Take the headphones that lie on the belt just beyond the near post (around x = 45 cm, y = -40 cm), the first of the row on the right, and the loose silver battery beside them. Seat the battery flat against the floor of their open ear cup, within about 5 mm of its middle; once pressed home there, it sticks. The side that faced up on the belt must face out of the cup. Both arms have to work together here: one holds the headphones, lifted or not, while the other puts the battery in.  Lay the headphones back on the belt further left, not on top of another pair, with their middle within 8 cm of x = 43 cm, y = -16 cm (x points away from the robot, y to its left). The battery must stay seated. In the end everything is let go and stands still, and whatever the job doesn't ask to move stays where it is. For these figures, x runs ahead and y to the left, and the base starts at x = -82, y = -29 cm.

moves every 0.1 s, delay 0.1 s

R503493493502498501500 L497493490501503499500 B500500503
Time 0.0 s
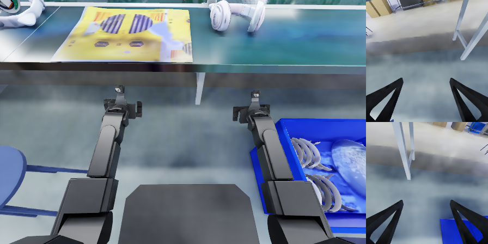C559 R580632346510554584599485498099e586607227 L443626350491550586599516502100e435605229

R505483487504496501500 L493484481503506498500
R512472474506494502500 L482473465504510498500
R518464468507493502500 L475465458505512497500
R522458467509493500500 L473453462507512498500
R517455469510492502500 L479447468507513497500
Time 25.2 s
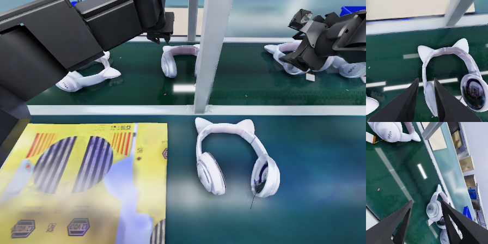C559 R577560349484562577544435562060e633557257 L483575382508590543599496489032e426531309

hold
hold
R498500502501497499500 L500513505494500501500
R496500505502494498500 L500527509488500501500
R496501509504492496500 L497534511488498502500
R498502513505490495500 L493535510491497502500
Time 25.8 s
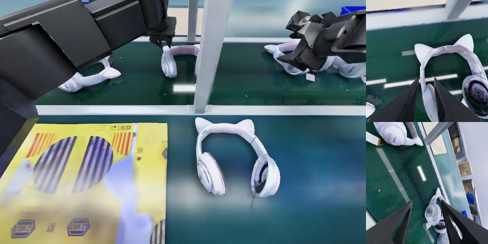C559 R574560349479559578537431562060e633557258 L484581384508594534599496487032e429531310

R499505514503490495500 L492531505494498501500
R500504516503491495500 L494530500495498501500
R499504516503490495500 L496521497497499500500
R499505515503490495500 L499512498
R499504515504490495500 L500506498
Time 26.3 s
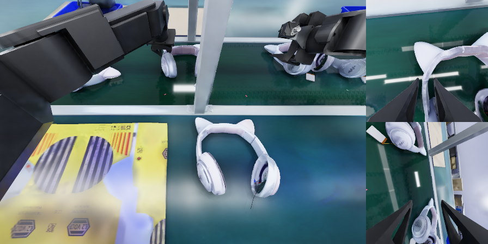C559 R570560355467554578514421560060e632555262 L483592386506596528599497489032e435534311

R498504514504490495500 L499503498
R498505514503490495500 L500503498499500500469
R499505514503490495500 L500502498499500500469
R499504514503490495500 L500502498499500500484
R499505514503490494500 L500502498499500500490
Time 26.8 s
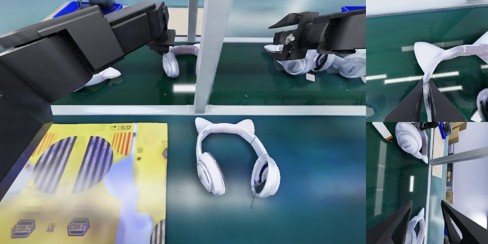C559 R565561361453549573490415551060e631551267 L482592386506596528599497489011e435534311

R499505514504490494500 L500502498499500500491
R499505514504490495500 L500502499500500500491
R500507514503490495500 L500493499502503500491
R501506515503490494500 L500484499505506499491e487490498
R501506515503491494500 L499472500510511499491
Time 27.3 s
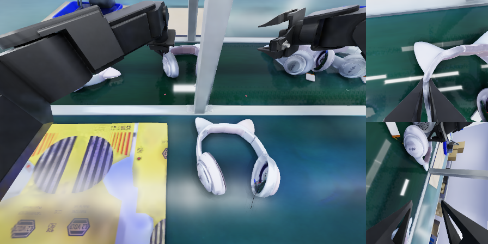C559 R561561365442548566471412538060e630546271 L483592386507596528599496487011e434534311

R499505515503491494500 L495461502513514500491
R499506515503490494500 L494457506515514499491
R500505516504490495500 L494461507515514499491
R501507515503491494500 L492469505515514499491
R502508514503491493500 L491471506515514499491
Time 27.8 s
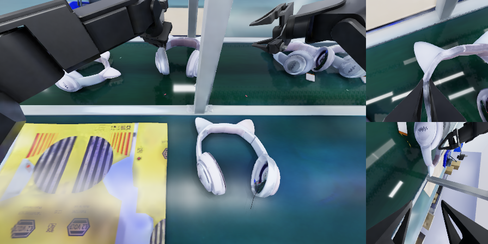C559 R557562370433548556455413520060e628541278 L481582386517589543593500463011e422531307

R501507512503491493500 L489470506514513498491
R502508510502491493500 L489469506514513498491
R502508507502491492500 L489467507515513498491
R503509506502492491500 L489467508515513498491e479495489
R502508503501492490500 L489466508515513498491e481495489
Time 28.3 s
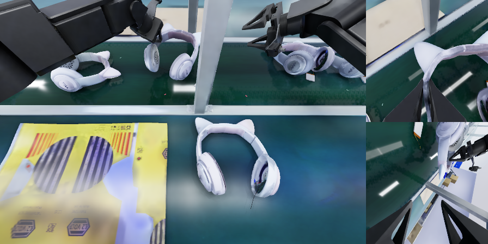C559 R553565373429555544439421500060e624537284 L478573388534576556578511438010e411529302

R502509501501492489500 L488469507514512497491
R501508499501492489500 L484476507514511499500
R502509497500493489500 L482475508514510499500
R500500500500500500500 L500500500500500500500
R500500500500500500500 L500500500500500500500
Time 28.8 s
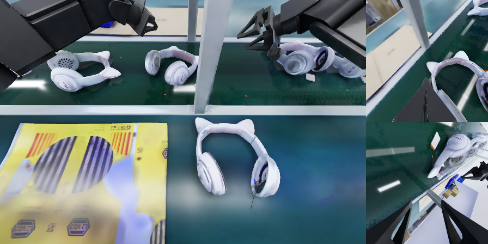C559 R551568371433565536428431489060e622533287 L474566390546565561568519429000e406528299

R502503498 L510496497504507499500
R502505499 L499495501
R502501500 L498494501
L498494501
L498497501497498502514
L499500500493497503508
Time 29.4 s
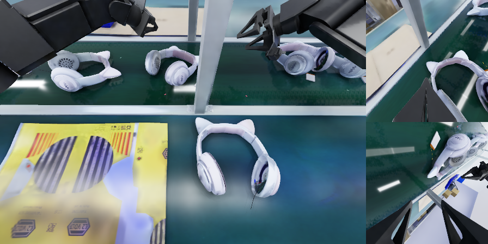C559 R551568371433566535427432489060e622533287 L477567388550564559563520425001e406528299

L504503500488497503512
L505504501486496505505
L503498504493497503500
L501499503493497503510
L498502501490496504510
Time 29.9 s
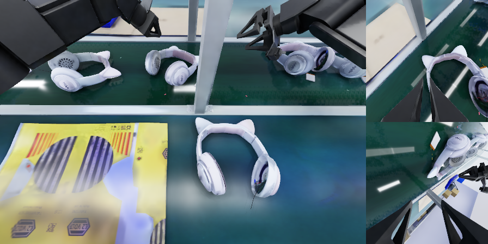C559 R551568371433566535427432489060e622533287 L478572386542579545567507426017e412527303

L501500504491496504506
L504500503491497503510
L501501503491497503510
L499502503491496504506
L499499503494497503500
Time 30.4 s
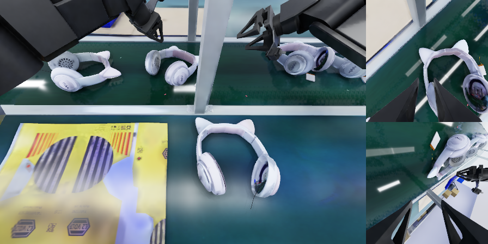C559 R551568371433566535428432489060e622533287 L478575386535588533570498429032e417526306

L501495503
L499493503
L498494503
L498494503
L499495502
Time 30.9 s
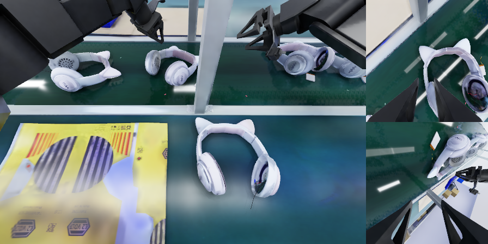C559 R551568371433566535428432489060e622533287 L478575387533590530572497430032e420525307

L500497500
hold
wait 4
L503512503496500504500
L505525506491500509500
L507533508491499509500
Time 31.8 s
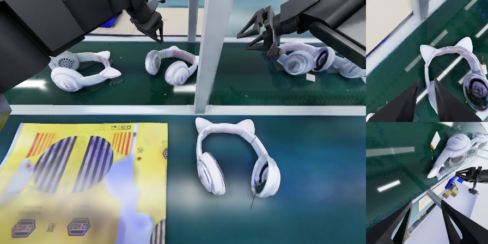C559 R551568371433566535428432489060e622533287 L478579387527593524571497430032e424525309

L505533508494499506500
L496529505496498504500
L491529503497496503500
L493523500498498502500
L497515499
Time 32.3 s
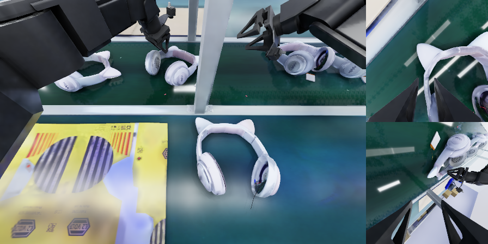C559 R551568371433566535427432489060e622533287 L480589390522596519572497430032e436526312

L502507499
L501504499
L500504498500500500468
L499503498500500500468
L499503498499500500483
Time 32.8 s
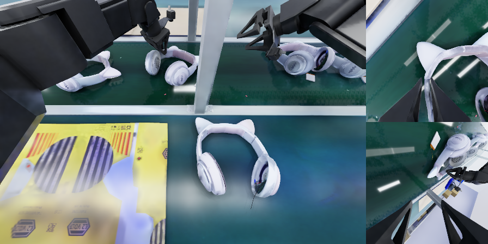C559 R551568371433566535427432489060e622533287 L480591390522596519572498430010e437527313

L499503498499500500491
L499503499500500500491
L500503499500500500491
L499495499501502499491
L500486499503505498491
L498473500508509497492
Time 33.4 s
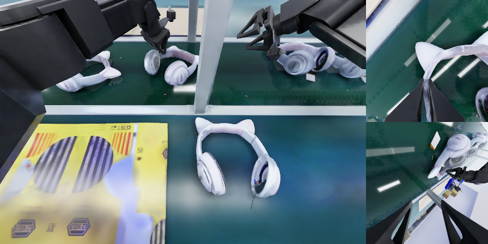C559 R551568371433566535427432489060e622533287 L480591389522596519570498429010e436527312

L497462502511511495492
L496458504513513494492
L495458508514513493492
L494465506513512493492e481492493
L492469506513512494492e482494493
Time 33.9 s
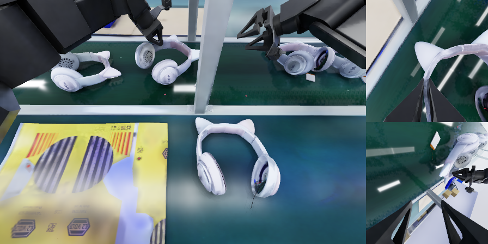C559 R551568371433566535427432489060e622533287 L478578390536588531551509414002e425523309

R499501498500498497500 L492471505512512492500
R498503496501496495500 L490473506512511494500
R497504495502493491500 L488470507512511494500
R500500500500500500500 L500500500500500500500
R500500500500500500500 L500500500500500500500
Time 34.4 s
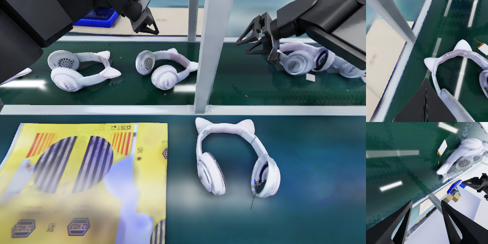C559 R551572369436570532424437486060e622532287 L474570391548580536538518409000e420521307

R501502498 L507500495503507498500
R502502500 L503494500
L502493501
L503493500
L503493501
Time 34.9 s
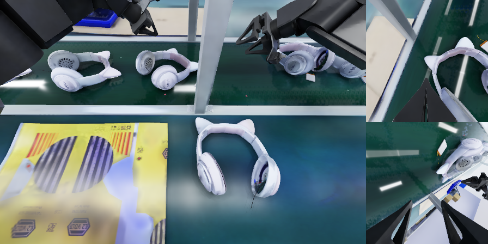C559 R552572369437571531423438486060e622532287 L476572390551579535533519408000e420521307

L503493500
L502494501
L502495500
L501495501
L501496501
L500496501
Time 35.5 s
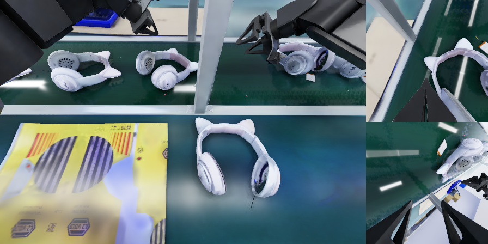C559 R552572369437571531423438486060e622532287 L476572390551579535532520407000e420521307

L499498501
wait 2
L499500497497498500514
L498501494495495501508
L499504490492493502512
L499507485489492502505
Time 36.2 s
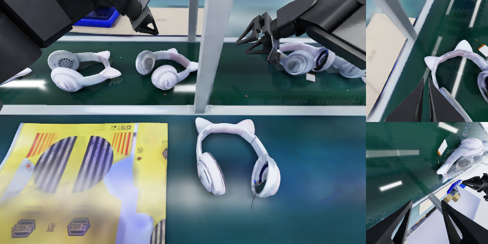C559 R552572369437571531423438485060e622532287 L476570389548581533539514409010e419521307

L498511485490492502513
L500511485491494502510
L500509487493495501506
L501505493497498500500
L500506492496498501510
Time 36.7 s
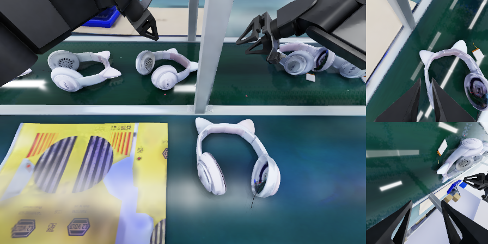C559 R552572369437571531423438485060e622532287 L476572384542586528550504413023e417523306

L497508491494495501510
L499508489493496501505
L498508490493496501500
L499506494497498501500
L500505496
